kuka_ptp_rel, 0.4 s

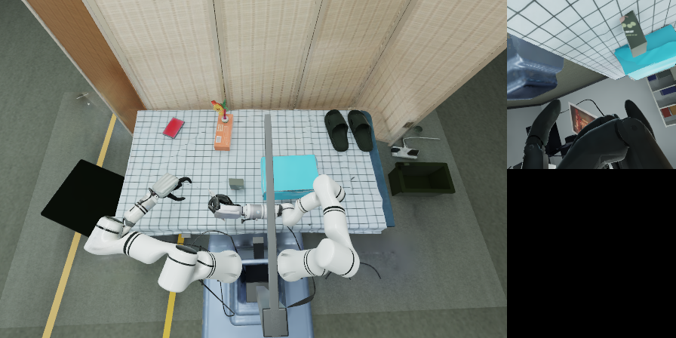R joints 72 -103 8 -90 -102 61 -102, 270 171 275, 68 55 -48, -49 83 26, 0, tips -18 97 106, -37 102 134, -34 81 86, -46 80 70, -60 81 55. L joints -26 -66 8 -64 110 84 -37, 323 312 187, -20 -83 -52, 87 -40 30, 67, tips 35 82 129, 52 138 141, 45 79 82, 56 80 66, 68 77 50. Camera -34 23 1276, 38 -1 -92, -3 -100 0

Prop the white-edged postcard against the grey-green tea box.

L: PTP_REL {A1 -19.40, A2 1.78, A3 7.11, A4 12.11, A5 11.99, A6 1.06, A7 -29.45}
L: GRIP(46.5)
L: SET_thumb({thumb_x -1.9, thumb_y 4.5, thumb_z -4.6})
L: SET_index({index_x 1.1, index_y -7.6, index_z -0.8})
